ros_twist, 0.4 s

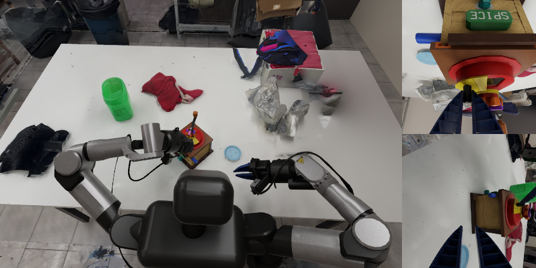R 271 -167 157, 17 79 -59, 46 46 76, 18. L 406 44 181, 51 -40 -76, 62 78 1, 11. Camera -130 -32 1051, 55 3 -83, 5 -100 0

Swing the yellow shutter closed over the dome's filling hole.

right_twist: {linear: {x: 0.000, y: 0.000, z: 0.000}, angular: {x: 0.00, y: 0.00, z: 0.00}}
right_gripper: {position: 0.018}
left_twist: {linear: {x: 0.002, y: 0.015, z: 0.000}, angular: {x: 0.01, y: 0.01, z: -0.33}}
left_gripper: {position: 0.000}
